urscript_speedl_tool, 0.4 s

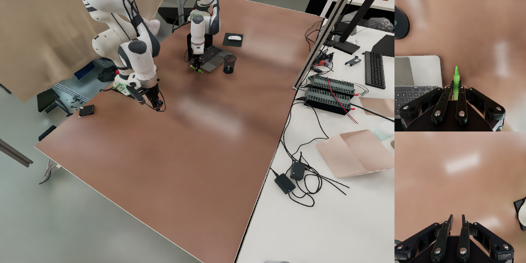R -232 730 656, -1 100 1, -67 -2 74, 27. L -9 850 1137, -1 100 0, -67 -1 -74, 14. Camera 878, -1 83 56, 100 2 0

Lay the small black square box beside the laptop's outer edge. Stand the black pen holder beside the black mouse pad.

speedl(in_tool([0.127, 0.039, 0.019, -0.01, -0.01, 0.25]), a=5) # right
rq_move(177) # right
speedl(in_tool([-0.001, 0.000, 0.026, -0.01, 0.00, 0.01]), a=5) # left
rq_move(254) # left
